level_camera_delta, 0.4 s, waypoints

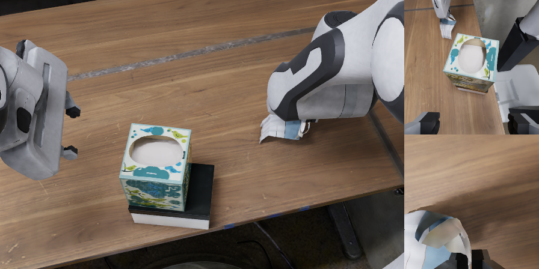R 237 820 528, 0 100 -4, 100 0 3, 3. L -208 604 363, 43 90 3, 8 0 -100, 64. Camera 902, 0 86 51, 100 0 0

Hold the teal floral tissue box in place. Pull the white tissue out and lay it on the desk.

R549537523504493499497 L499503501500500501501
